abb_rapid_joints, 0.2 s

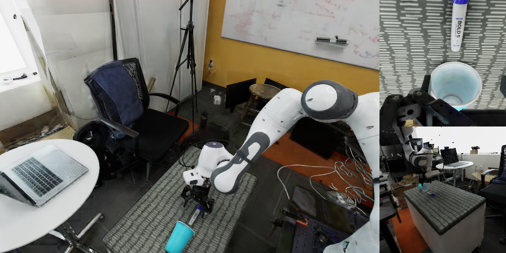R joints -41 56 35 -119 -25 161 -85, 535 54 101, -2 37 -93, -100 0 2, 88. Camera 360 471 951, 38 -68 -62, -85 -52 6
MoveAbsJ [-41.2,55.9,34.7,-118.9,-25.0,160.7,-85.3], vmax, fine, tool0;
g_MoveTo 88.0;

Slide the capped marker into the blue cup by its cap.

MoveAbsJ [-54.7,65.6,38.8,-112.3,-23.0,153.9,-100.1], vmax, fine, tool0;
g_MoveTo 87.5;
